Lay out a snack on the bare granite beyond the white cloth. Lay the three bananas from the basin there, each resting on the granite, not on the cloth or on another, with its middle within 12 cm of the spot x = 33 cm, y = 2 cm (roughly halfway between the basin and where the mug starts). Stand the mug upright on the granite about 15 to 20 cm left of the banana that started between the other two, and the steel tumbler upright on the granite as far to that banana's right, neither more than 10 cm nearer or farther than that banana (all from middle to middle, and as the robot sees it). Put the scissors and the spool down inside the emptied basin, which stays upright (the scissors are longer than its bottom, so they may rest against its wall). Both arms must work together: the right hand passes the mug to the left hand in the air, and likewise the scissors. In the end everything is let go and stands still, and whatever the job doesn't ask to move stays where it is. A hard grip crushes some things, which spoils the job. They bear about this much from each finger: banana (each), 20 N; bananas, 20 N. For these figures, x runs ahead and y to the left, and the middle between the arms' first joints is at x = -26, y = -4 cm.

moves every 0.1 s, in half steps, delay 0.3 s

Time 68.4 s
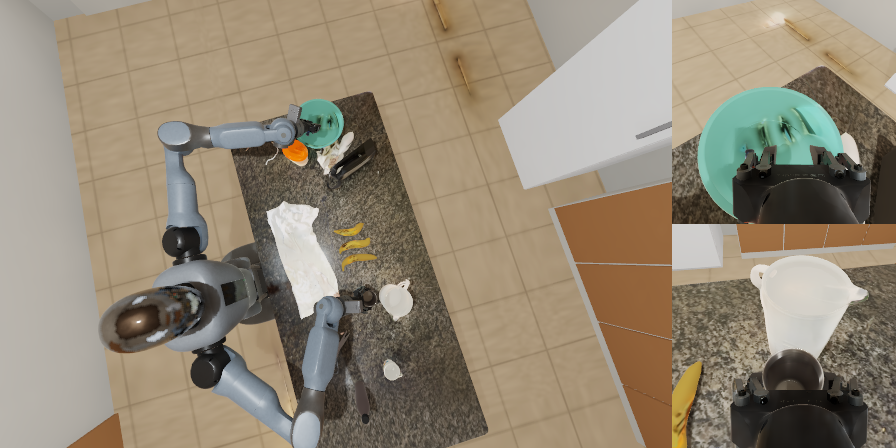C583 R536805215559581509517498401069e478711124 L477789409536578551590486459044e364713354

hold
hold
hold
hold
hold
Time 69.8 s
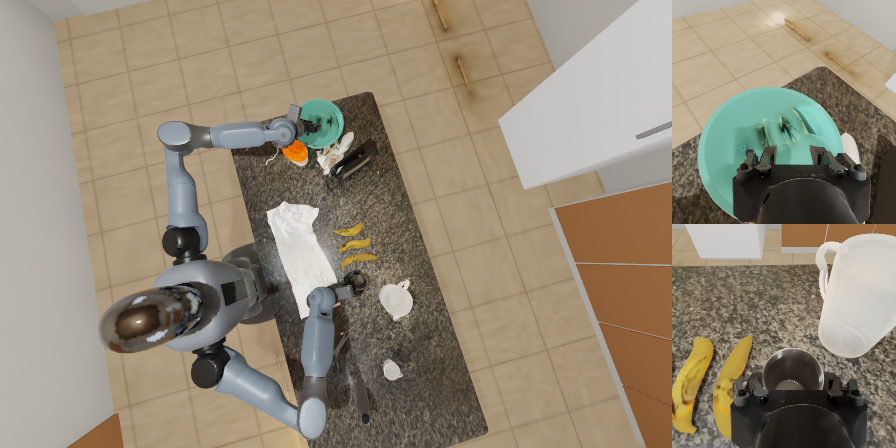C583 R532809224558580516526500403069e481715129 L477789409536578551590486459044e364713354

R501516498
R498510499500500500522
R499504498500500500522
R500500500500500500519
R500502500500500500506
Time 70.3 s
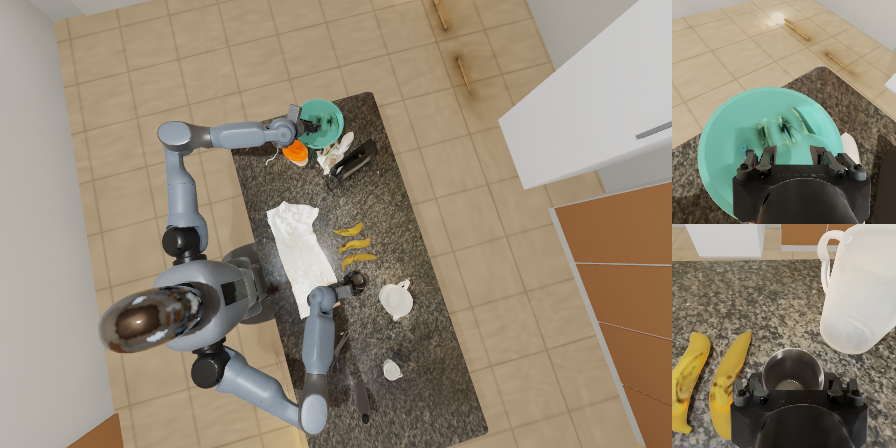C583 R532813224558580515526500403070e482717130 L477789409536578551590486459044e364713354

hold
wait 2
R496490499
R492478498
R490470497
R489468501
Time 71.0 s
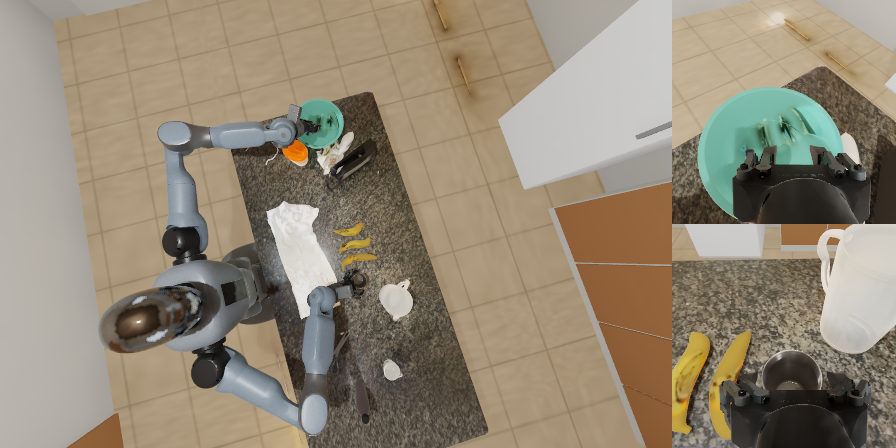C583 R532813224558580515526500403090e481717130 L477789409536578551590486459044e364713354

R489468501
R489468501
R490468499
R490468499
R494478500
